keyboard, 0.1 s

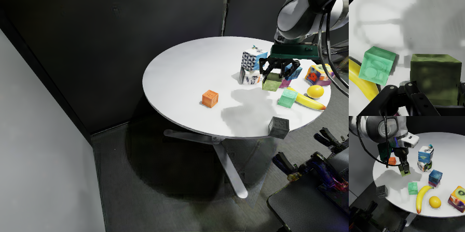R 367 429 591, -1 100 -1, -96 -1 29, 46. Camera 542, -6 71 70, 100 8 0

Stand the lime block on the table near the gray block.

> a18 f13 s12 e3 x40
